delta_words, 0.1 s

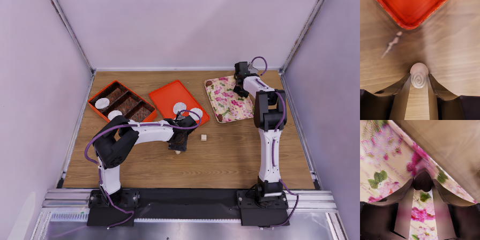R 321 927 746, 34 79 51, 83 0 -56, 28. L -26 935 424, 5 94 33, 99 1 -17, 26. Camera 952, -2 85 53, 100 2 0

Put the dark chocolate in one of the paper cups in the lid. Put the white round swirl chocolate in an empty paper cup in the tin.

R left 1 up 37 near 2 tipaway 0 close 5 L left 2 up 39 near 1 tipaway 0 close 8
